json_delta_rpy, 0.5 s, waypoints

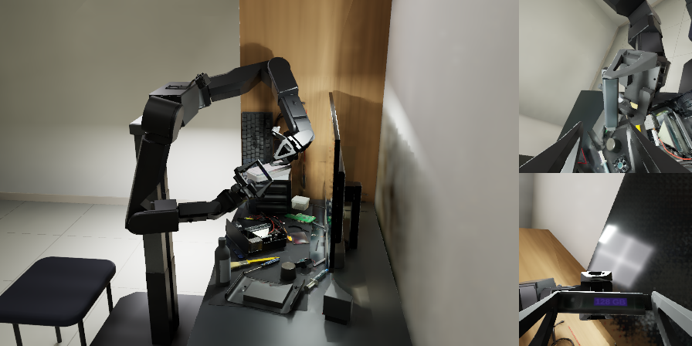R 318 -74 287, 75 11 65, 64 -38 -67, 92. L 358 -27 320, -62 -73 -29, -35 59 -73, 45. Camera 477 -1704 884, -10 93 -34, 99 10 0

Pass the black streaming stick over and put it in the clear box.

{"right": {"position": {"x": 2.1, "y": 2.8, "z": 10.9}, "rotation": {"roll": 0.6, "pitch": -1.5, "yaw": -0.5}, "grip": 0.82}, "left": {"rotation": {"roll": 0.0, "pitch": -0.1, "yaw": 0.0}}}
